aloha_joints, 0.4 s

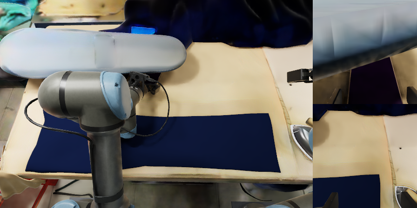R joints -73 -55 -111 -79 83 15, 375 -380 413, 45 -1 -89, 0 -100 1, 87. L joints -92 -133 -126 40 77 11, 629 104 17, 77 -28 -58, -34 -94 0, 88. Camera 15 5 960, 46 5 -89, 3 -100 -5
[-1.602, -2.318, -2.191, 0.706, 1.335, 0.185, 1.00, -1.275, -0.966, -1.935, -1.384, 1.451, 0.260, 0.99]

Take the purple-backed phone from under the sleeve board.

[-1.602, -2.329, -2.186, 0.711, 1.335, 0.185, 1.00, -1.275, -0.966, -1.935, -1.384, 1.451, 0.260, 0.99]
